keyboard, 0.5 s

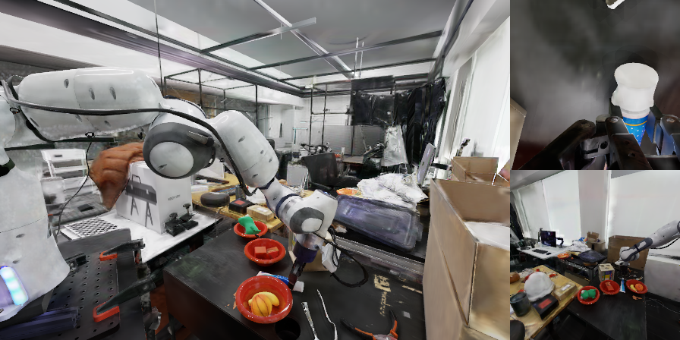R 130 534 617, -25 97 4, -47 -9 -88, 24. Camera 558, 0 20 98, 100 0 0

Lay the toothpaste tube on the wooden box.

> d14 r16 s4 x24
